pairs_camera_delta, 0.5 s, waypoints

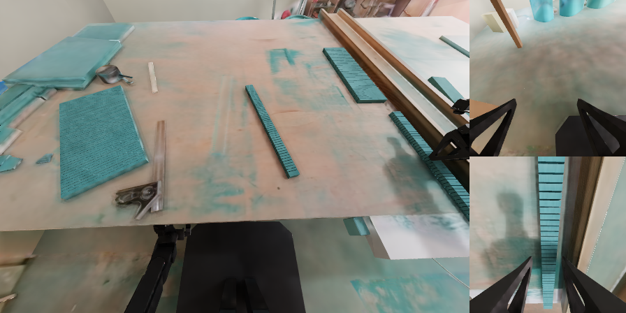R 553 -1 371, 0 49 87, 100 -2 0, 46. L -270 283 660, -8 -47 88, 99 7 13, 100. Base. Camera 362, 0 -50 -87

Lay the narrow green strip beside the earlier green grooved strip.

R: position x=+1 y=+6 z=+13 rotation rx=+0.1 ry=+0.1 rz=+0.0 grip=-21 | L: position x=+0 y=+0 z=+0 grip=-1
